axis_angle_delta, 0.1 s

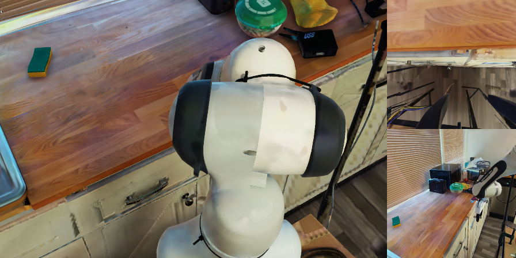R 312 -197 199, -1 14 -99, 5 -99 -14, 79. Camera -287 216 1212, 55 -28 -79, -45 -89 0

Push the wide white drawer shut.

done
